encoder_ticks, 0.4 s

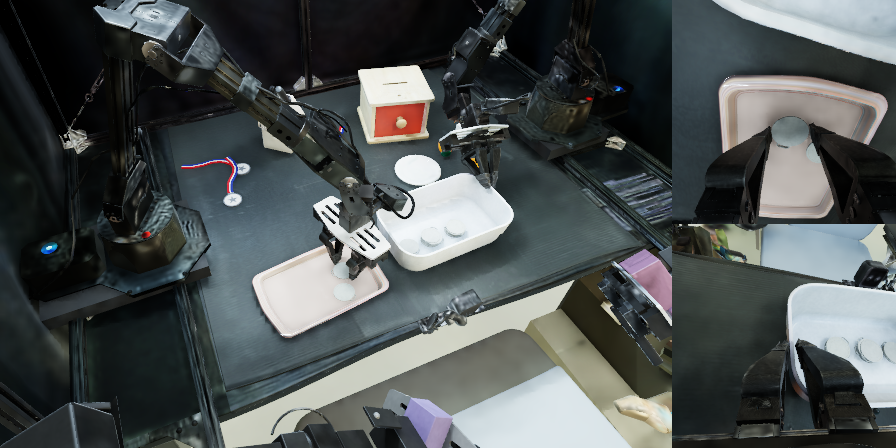R joints -10 12 46 71 65 -160, -144 -167 72, -86 8 -51, -3 98 20, 5. L joints -29 17 26 1 47 -45, -172 155 14, 0 -1 -100, -96 -27 0, 36. Camera -635 377 680, 62 -28 -73, -41 -91 0
1939,2188,2574,2854,2785,226,5,1717,2242,2345,2054,2578,1534,36

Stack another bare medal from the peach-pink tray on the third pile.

1939,2188,2574,2854,2785,226,1,1719,2214,2334,2054,2621,1537,25
